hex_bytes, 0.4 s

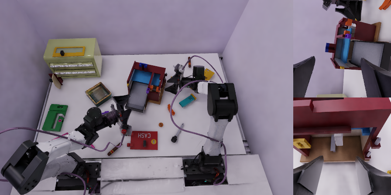R 134 885 612, -94 24 25, 27 3 96, 60. L -74 769 417, 87 9 49, 7 95 -30, 86. Camera 958, 1 86 51, 100 -1 0

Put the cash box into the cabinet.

7EB79B64E703799A554A5800800800800800800001
